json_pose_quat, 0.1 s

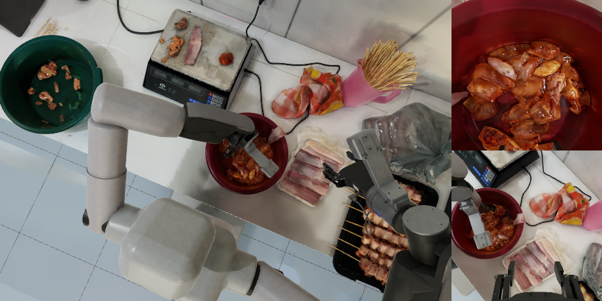R 343 -273 408, 39 35 -85, 73 -68 6, 55. L 334 -27 63, 1 0 -100, -94 35 -1, 69. Camera 190 -41 1078, 11 4 -99, 38 -93 0
{"right": {"position": [0.343, -0.273, 0.408], "rotation": [0.080, -0.878, -0.394, -0.261], "gripper": 0.055}, "left": {"position": [0.334, -0.027, 0.063], "rotation": [0.003, -0.568, 0.823, -0.002], "gripper": 0.069}}

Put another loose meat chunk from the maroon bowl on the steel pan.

{"right": {"rotation": [0.080, -0.878, -0.393, -0.260], "gripper": 0.056}, "left": {"position": [0.332, -0.027, 0.055], "rotation": [0.003, -0.563, 0.826, -0.001], "gripper": 0.070}}
